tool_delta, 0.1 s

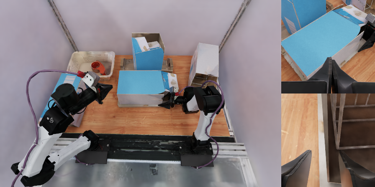R 114 888 453, -100 5 7, 7 1 100, 36. L -149 556 364, 68 12 72, 73 0 -68, 0. Camera 952, -2 86 51, 100 2 0

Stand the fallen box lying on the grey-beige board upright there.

R499503508502500499501 L500500500500500500500
